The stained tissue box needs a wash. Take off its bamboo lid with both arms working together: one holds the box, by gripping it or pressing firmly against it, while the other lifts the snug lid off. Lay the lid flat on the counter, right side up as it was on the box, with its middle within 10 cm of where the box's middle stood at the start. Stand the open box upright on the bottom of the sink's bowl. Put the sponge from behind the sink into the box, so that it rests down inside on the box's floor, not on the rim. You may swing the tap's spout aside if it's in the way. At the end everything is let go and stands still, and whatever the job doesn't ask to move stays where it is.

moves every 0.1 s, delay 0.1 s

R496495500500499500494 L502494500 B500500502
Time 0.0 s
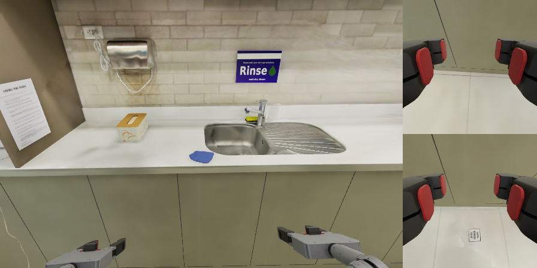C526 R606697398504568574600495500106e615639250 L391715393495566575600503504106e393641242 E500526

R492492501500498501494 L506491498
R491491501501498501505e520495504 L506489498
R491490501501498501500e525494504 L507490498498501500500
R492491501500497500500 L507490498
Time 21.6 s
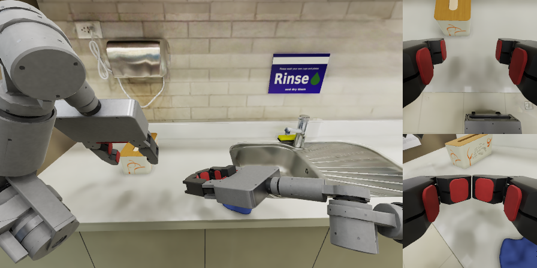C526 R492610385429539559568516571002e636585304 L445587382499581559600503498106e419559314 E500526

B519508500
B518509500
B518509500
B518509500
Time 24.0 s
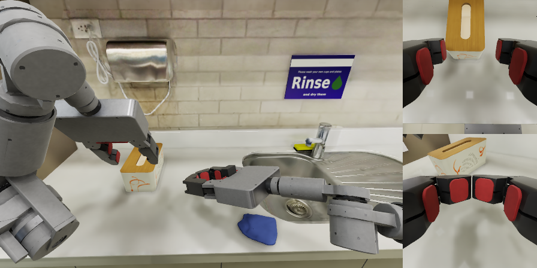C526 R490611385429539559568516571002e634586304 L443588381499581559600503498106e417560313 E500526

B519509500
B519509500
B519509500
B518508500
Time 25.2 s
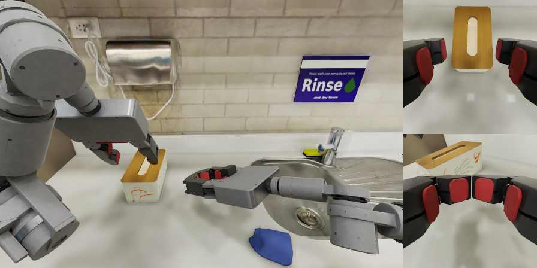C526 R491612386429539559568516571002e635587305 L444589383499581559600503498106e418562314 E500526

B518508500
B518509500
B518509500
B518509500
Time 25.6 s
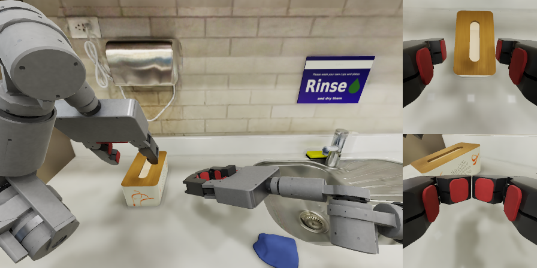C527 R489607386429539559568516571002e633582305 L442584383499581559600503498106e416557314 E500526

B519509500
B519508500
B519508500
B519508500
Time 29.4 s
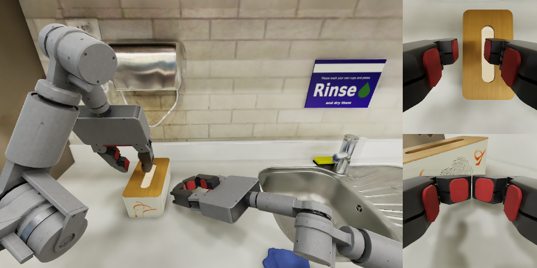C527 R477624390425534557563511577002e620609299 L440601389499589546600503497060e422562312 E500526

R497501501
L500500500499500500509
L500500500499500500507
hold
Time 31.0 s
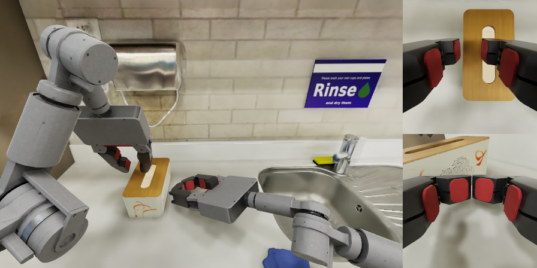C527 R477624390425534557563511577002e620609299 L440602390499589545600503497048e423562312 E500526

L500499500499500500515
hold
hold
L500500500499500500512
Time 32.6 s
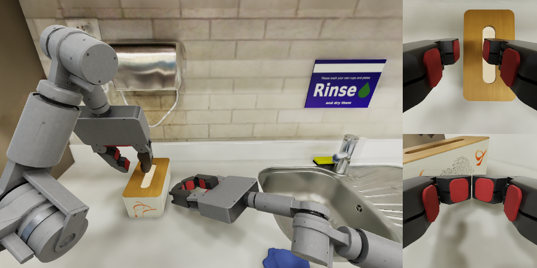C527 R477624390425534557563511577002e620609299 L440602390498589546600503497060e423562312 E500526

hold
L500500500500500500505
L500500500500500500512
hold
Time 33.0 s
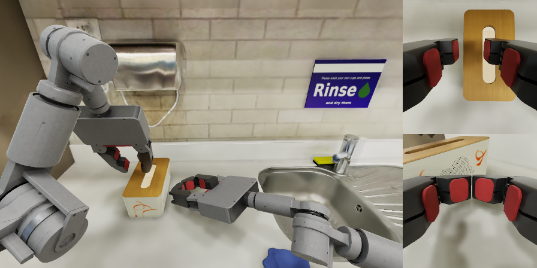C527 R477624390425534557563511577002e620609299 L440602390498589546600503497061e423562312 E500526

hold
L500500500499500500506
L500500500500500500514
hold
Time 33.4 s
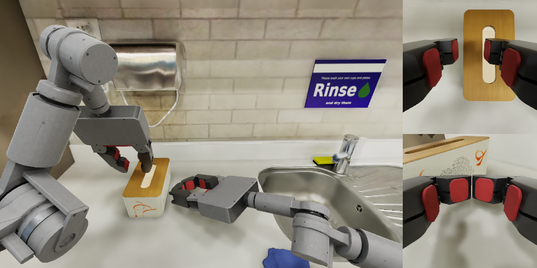C527 R477624390425534557563511577002e620609299 L440602390499589546600503497062e423562312 E500526

hold
L500499500499500500510
L500499500500500500510
hold
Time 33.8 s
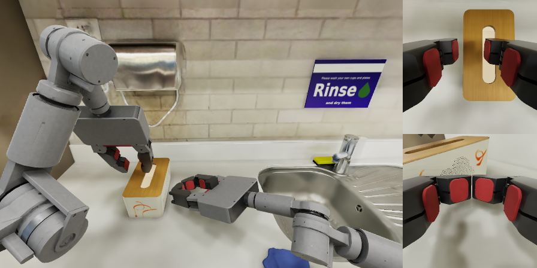C527 R477624390425534557563511577002e620609299 L440602390499589546600503497060e423562312 E500526

hold
L500499500500500500510
hold
hold
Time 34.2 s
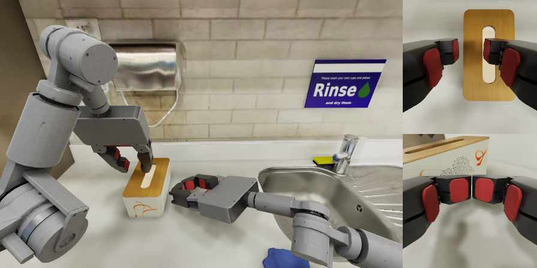C527 R477624390425534557563511577002e620609299 L440602390499589546600503497053e423562312 E500526

L500500500499500500511
L500500500500500500510
hold
hold
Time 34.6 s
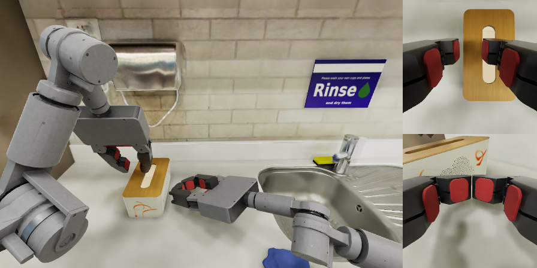C527 R477624390425534557563511577002e620609299 L440602390499589545600503497049e423562312 E500526

L500500500500500500509
L500499500500500500507
hold
L500499500500500500505
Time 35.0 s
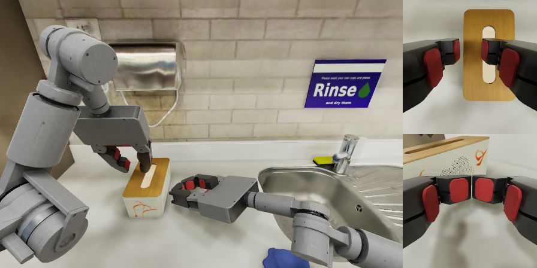C527 R477624390425534557563511577002e620609299 L440602390499589545600503497048e423562312 E500526

L500500500499500500514
hold
hold
L501499500500500500506
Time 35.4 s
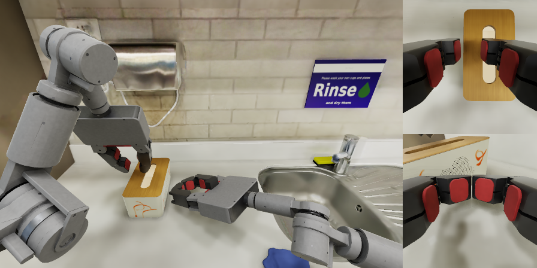C527 R477624390425534557563511577002e620609299 L440602390499589545600503497047e423562312 E500526

L501499500500500500514
L500500500
hold
L500499500500500500511
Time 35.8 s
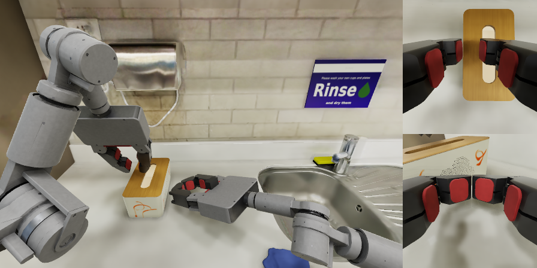C527 R477624390425534557563511577002e620609299 L440602390499589545600503497049e423562312 E500526

L500499500500500500508
hold
L500500500500500500505
L500500500500500500515
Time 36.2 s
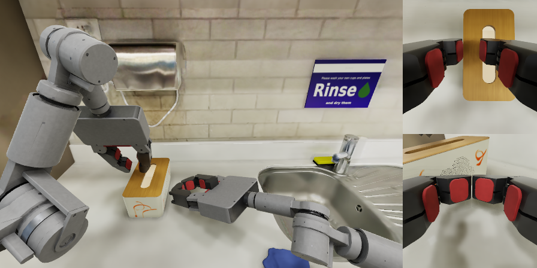C527 R477624390425534557563511577002e620609299 L440602390499589545600503497053e423562312 E500526

hold
hold
L500499500500500500511
L500499500500500500509
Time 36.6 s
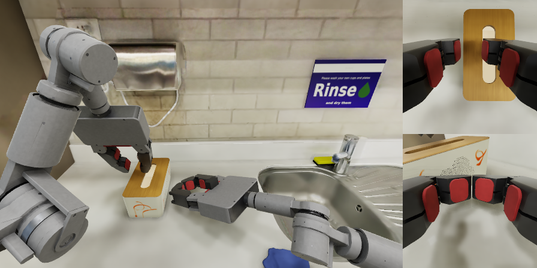C527 R477624390425534557563511577002e620609299 L440602390499589545600503497058e423562312 E500526

hold
hold
L500500500499500500509
L500500500500500500507
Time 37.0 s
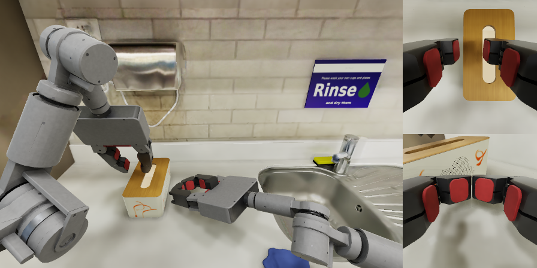C527 R477624390425534557563511577002e620609299 L440602390499589545600503497060e423562312 E500526

hold
L500499500500500500505
L500499500500500500510
L500500500500500500506
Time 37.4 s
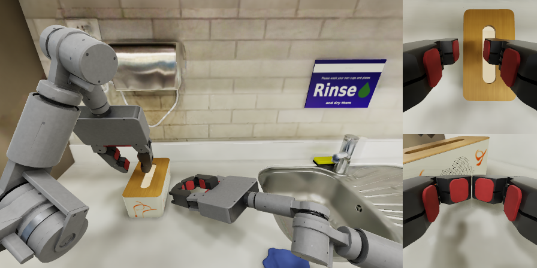C527 R477624390425534557563511577002e620609299 L440602390499589545600503497061e423562312 E500526

hold
L500499500500500501507
L500499500500500500513
hold
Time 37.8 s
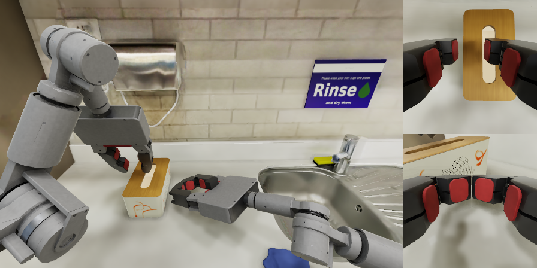C527 R477624390425534557563511577002e620609299 L440602389498589546600504497060e423562312 E500526

hold
L500500500500500501509
L500500500500500500505
hold
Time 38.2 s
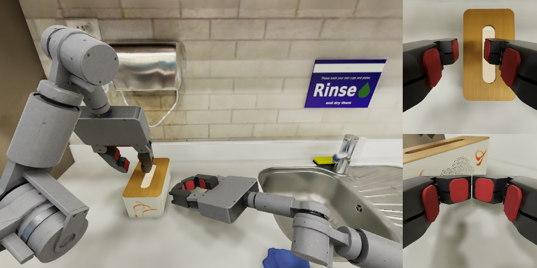C527 R477624390425534557563511577002e620609299 L440602389498589546600504496058e423562312 E500526

hold
L500500500499500501511
hold
hold
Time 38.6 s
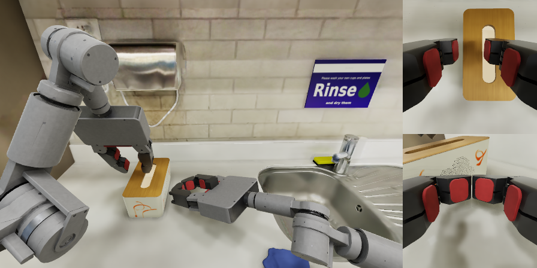C527 R477624390425534557563511577002e620609299 L440602389498589545600504496057e423562312 E500526

L500499500500500500507
L500499500500500500513
hold
hold
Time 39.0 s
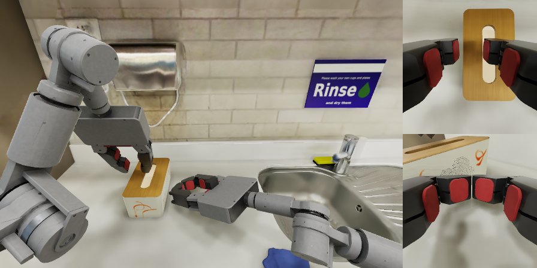C527 R477624390425534557563511577002e620609299 L440602389498589545600504497050e423562312 E500526

L500499500500500500512
L500499500500500500506
hold
hold
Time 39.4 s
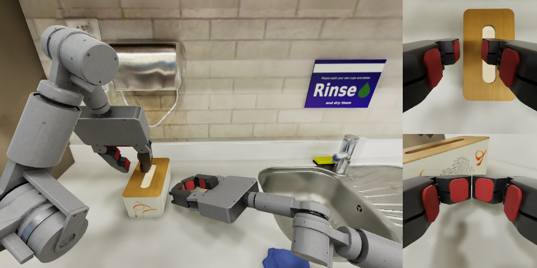C527 R477624390425534557563511577002e620609299 L440602389498589545600504497047e423562312 E500526

L500500500500500500510
hold
hold
L500499500500500500507
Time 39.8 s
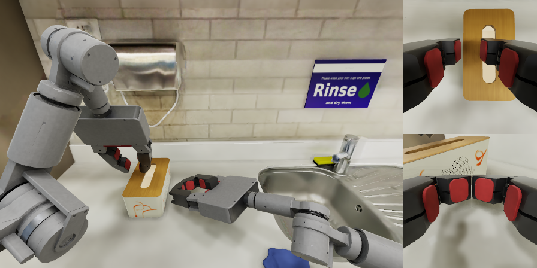C527 R477624390425534557563511577002e620609299 L440602390498589545600504497047e423562312 E500526

L500499500500500500513
hold
hold
L500499500500500500511
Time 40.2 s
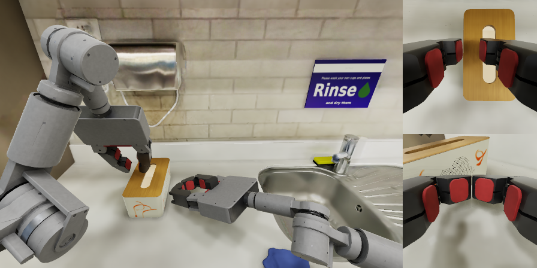C527 R477624390425534557563511577002e620609299 L440602390498589545600504497050e423562312 E500526

L500503500500500500508
L501506501
L501506501500500500506
L501506501500500500516e485501505
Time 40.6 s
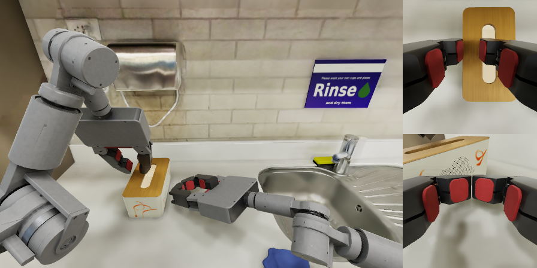C527 R477624390425534557563511577002e620609299 L440604390499589545600504496052e422563312 E500526

L500505501e481500506
L499503500
L500502500500500500511
L501503500500500500509
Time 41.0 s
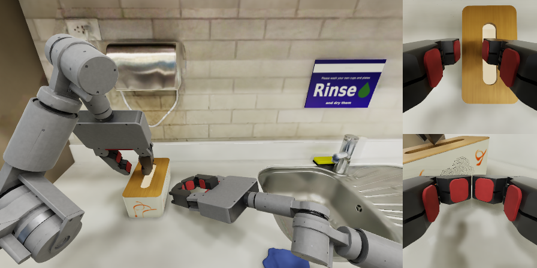C527 R477624390425534557563511577002e620609299 L440605390498589546600504496059e418564313 E500526

L500504500e485498504
L499504500e482497505
L499504500500500500507
L500503500500500500512
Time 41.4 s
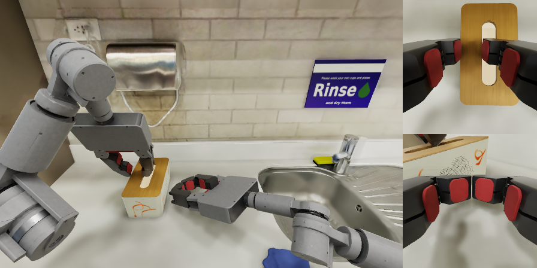C527 R476624390425534557563511577002e620609299 L440607390498589546600503497051e413564314 E500526

L500503500500500500508
L500503500e488498502
L500504500500500500505e486497503
L500504499
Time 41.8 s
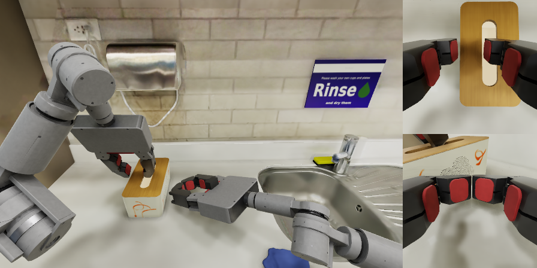C527 R476624390425534557563511577002e620609299 L441608390498589546600504497056e411565314 E500526

L500503499
L500504500
L500502500500500500491
L500500500500500500491e495496501
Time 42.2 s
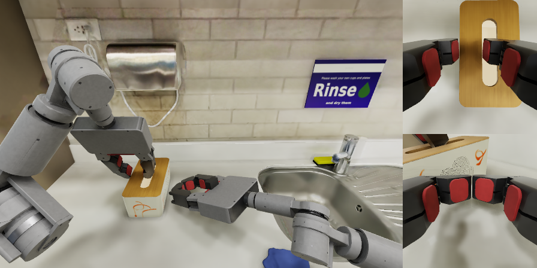C527 R476624390425534557563511577002e620609299 L441609390499588547600503496051e410565315 E500526

L499500500499500500491e495496501
L499501500499500500491
L499501500500500500491
L499501499500500500491
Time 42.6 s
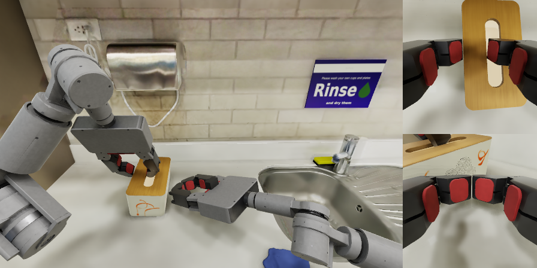C527 R476624390425534557563511577002e620609299 L441609391499588547600503497033e409564315 E500526

L499501499500500500491
L499501499500500501492
L500501499499500501494
L500501499499500500494
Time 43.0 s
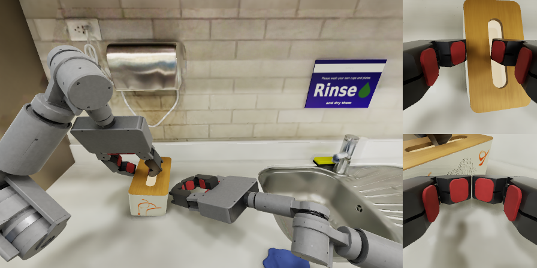C527 R476624390425534557563511577002e620609299 L441609391499588547600503497024e409565315 E500526

L499501499500501500495
L499501499500501500495
L500501499499500501495
L500501499499501501505
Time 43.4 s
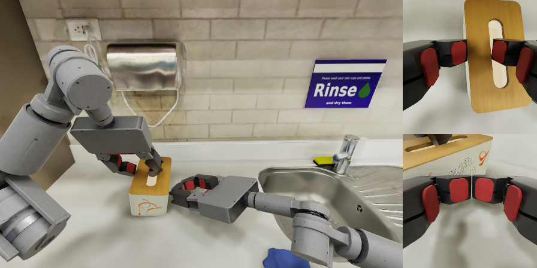C527 R476624390425534557563511577002e620609299 L441609391499588547600502498022e409565315 E500526

hold
hold
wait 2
R498501500
R496503500501500500500
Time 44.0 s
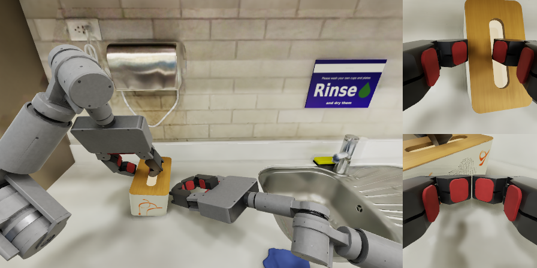C527 R476624390425534557563511577002e619609299 L441609391499589546600502498022e409564315 E500526

R495503500
R495503500
R496503500
R496502500
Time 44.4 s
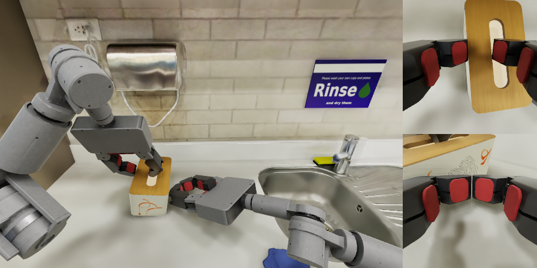C527 R475626391425534557563510577002e618611299 L441609391499589546600502498022e409564315 E500526

R496502500
R496502500
R496502500
R496501500
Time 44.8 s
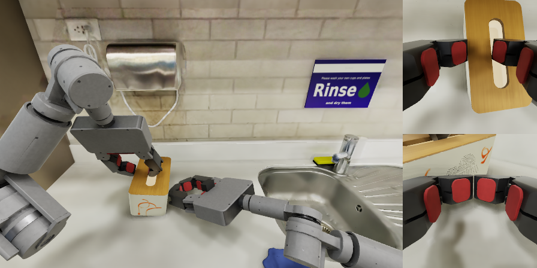C527 R473627391425534557563510577002e616611298 L441609391499589546600503498022e409564315 E500526

R497501500501499500500
R498501499
R497500499
R496500500
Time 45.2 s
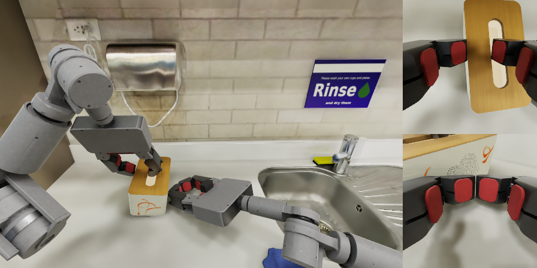C527 R472627391425533557563509577002e616611298 L440609391499589546600503498023e409564315 E500526

R497500500
R497500500
R496500500
R496499499
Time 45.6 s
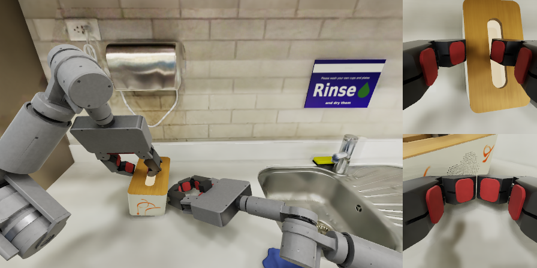C527 R471628391425533557563509577002e615612298 L440609391499589547600503498023e409564315 E500526

R497499499
hold
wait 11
L500501499500500496500
L500501499500500491500
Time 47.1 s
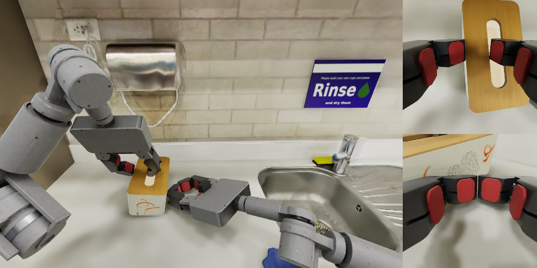C527 R471628391425533557563509577002e614612299 L440609391500588547600502498022e408565315 E500526

L499501499500501489500
L499500499499501489500
L499498500499500489500e478509500
L499497500500500489500e478510499
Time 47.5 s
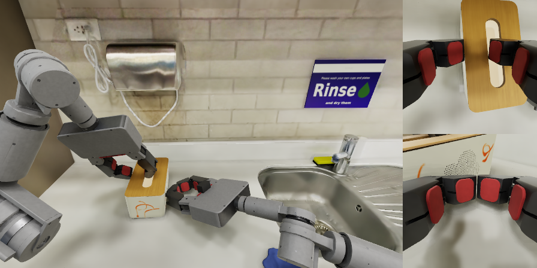C527 R470628391425533557563509577002e614612299 L440610390513588545599487496023e401571315 E500526

L499498500500499489505
L499498500500499489500
L499498500500499489500
L499498501500500489500
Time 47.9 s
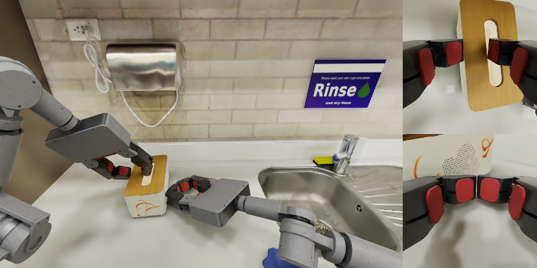C527 R470627391425533557563509577002e614612299 L439609390527585546596472496024e394576313 E500526

L499498501499500489500
L499498500499499489500
L499498500500500489500
L499499500500500489500
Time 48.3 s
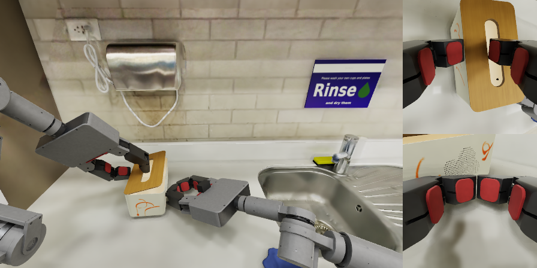C527 R470628391425533557563509577002e614612299 L439608390540579546590456496024e389582311 E500526

L499499500500500489500
L499498500500500489500
L498498500499500489500
L498499500499500489500e487514491
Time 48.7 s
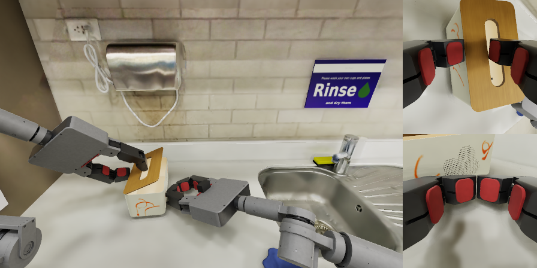C527 R470628391425533557563509577002e614612299 L438608390553571546581442496023e386589308 E500526

L499499500500499494500e491509494
L501500499500500499505
L500499500
hold
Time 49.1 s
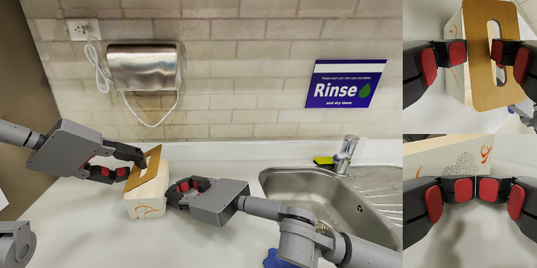C527 R470628391425533557563509577002e614612299 L438607390558567546577436497021e383592306 E500526

hold
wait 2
L496496500500500502500
L492492500500500504500
L489490500500500506500
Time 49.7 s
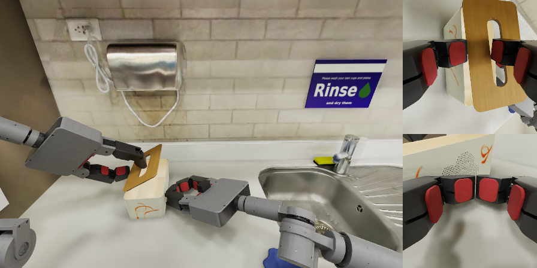C527 R470628391425533557563509577002e614612299 L438606390557568546578437496020e383590307 E500526

L492493500500499504500
R505499500 L491495501501499504500
R510497500 L488496500500500505500
R512496500 L486495500500500506500
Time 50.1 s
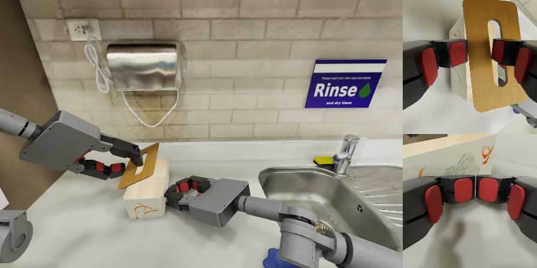C527 R470627390424533556562510578002e615611299 L434603390552572546582443496020e381584309 E500526

R512496500 L486495500500500506500
R507493499497502500500 L486497500500500506500e489487501
R504490498495504501500 L486498500500500505500e489489500
R503488498494504502500 L486499500500500505500
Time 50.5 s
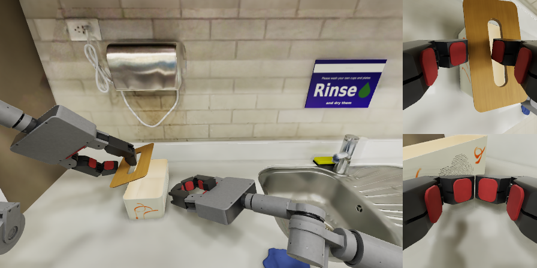C527 R475625390426535557564512576002e617610299 L427602390545576546587451497020e378579309 E500526

R501488497494504502500 L486500501500500506500
R502488497494504502500 L486499501500500506500
R501493498496502502500 L490499500500500503500
R501491498496502502500 L490500500500500503500
